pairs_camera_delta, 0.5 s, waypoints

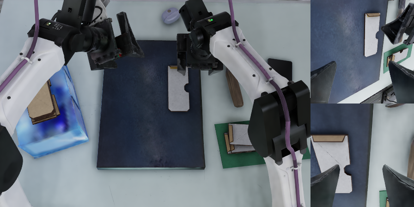R 121 -96 920, 2 9 100, 100 0 -2, 70. L -74 -118 814, 52 -8 85, 82 -23 -52, 84. Camera 880, 0 -39 -92

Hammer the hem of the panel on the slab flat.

R: position x=+76 y=-1 z=-5 rotation rx=+0.7 ry=-2.8 rz=-5.7 grip=+1 | L: position x=+0 y=+0 z=+0 rotation rx=+0.0 ry=+0.1 rz=+0.0 grip=-1
